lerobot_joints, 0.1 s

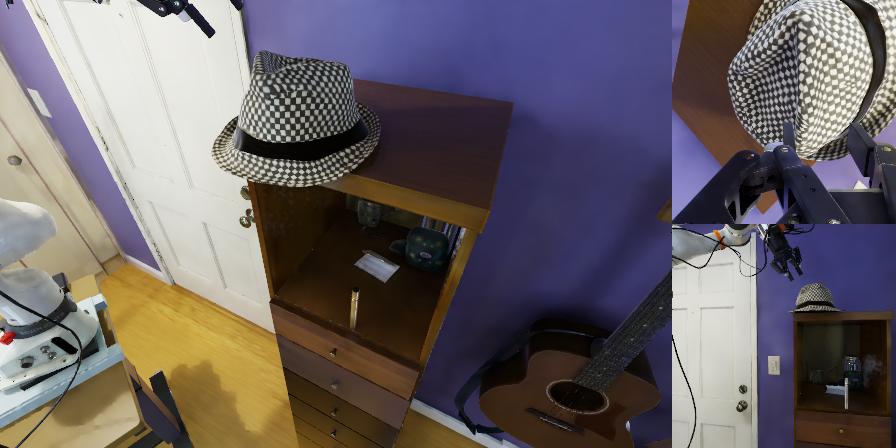R joints -67 -6 20 -68 11 97 -99, 439 -379 158, 49 -30 -82, -67 47 -58, 44. Camera 255 -813 202, 50 59 -64, 76 -65 1
{"j1.pos": -67.4, "j2.pos": -6.2, "j3.pos": 20.2, "j4.pos": -67.8, "j5.pos": 11.2, "j6.pos": 96.7, "j7.pos": -99.3, "grip.pos": 50}

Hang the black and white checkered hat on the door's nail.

{"j1.pos": -67.7, "j2.pos": -7.2, "j3.pos": 19.8, "j4.pos": -69.9, "j5.pos": 10.9, "j6.pos": 99.0, "j7.pos": -100.9, "grip.pos": 50}
